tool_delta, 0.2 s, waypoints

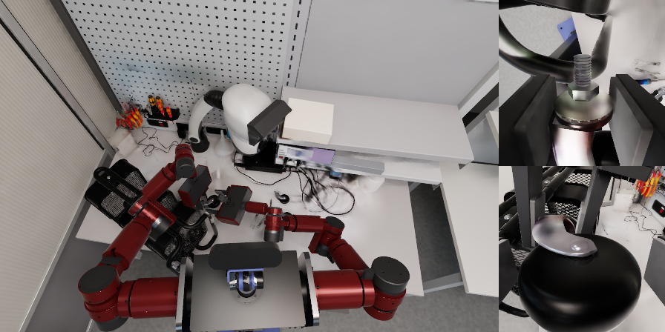R -142 1059 456, -84 44 31, 35 0 94, 78. L -193 1072 455, 12 95 -30, 39 23 89, 29. Camera 1496, 0 86 51, 100 0 0

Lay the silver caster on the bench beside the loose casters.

R501500502500500500501 L501500500500500500490
